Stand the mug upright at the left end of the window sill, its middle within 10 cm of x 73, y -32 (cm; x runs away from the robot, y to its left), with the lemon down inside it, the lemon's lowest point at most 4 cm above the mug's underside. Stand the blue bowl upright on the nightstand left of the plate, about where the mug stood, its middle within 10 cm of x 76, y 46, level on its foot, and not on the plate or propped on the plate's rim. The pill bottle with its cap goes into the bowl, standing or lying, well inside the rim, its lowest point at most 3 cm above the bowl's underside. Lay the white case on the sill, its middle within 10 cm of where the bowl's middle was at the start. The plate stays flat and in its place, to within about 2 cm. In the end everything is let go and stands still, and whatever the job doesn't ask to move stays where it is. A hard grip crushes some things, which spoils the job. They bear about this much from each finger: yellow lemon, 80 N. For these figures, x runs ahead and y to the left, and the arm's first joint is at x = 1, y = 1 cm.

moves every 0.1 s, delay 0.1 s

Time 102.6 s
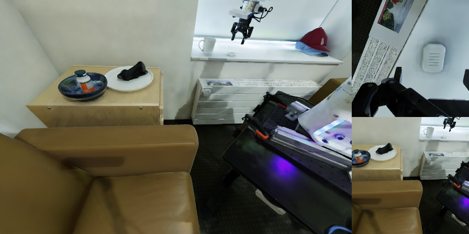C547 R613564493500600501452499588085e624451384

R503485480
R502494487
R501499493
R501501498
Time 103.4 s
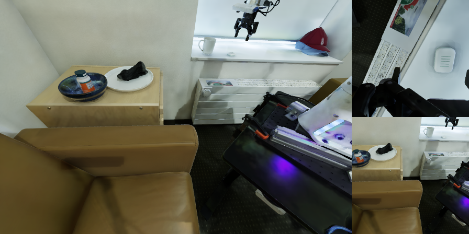C547 R613560488500600499452501588088e625445380

R500499502
R500499502
R500499502
hold
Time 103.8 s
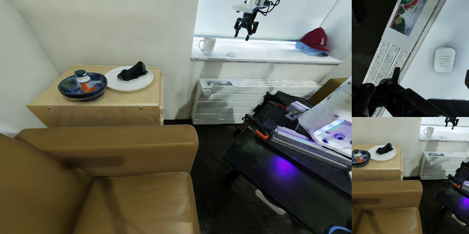C547 R613560488500600499452501588088e625445380

hold
hold
hold
R501500502
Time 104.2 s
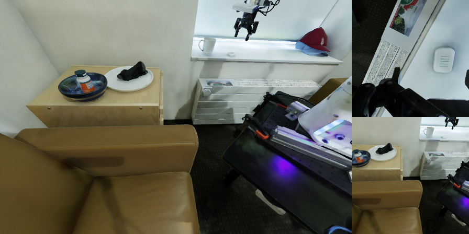C547 R613560488500600499452501588088e625445380

R502501501
R502501501
R502501501
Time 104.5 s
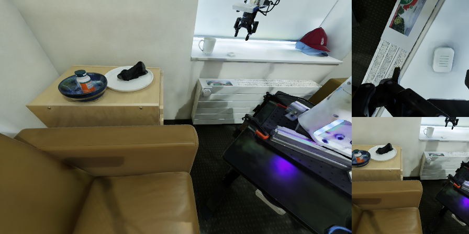C547 R613560488500600499452500588088e625445380

R502501501
R502501501
done
